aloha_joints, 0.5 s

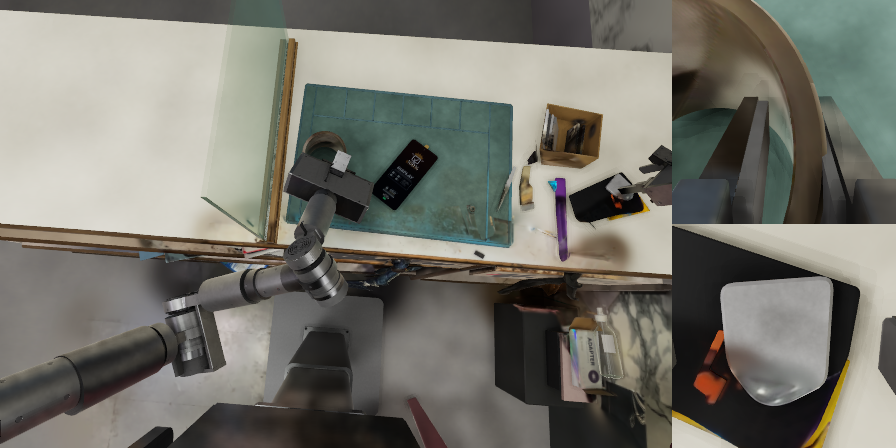R joints 156 -41 -105 -59 50 118 -57, 528 -630 312, 13 12 -98, 72 -70 1, 60. L joints -107 -113 159 -94 34 93 -41, 527 -16 304, 75 -15 -65, -30 -94 -13, 11. Camera 250 -24 997, 20 1 -98, 8 -100 0
[-1.866, -1.968, 2.775, -1.648, 0.591, 1.623, -0.712, 0.14, 2.718, -0.719, -1.833, -1.033, 0.867, 2.058, -0.997, 0.75]

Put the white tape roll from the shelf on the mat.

[-1.872, -1.954, 2.783, -1.638, 0.582, 1.611, -0.725, 0.00, 2.718, -0.719, -1.833, -1.033, 0.867, 2.058, -0.997, 0.74]
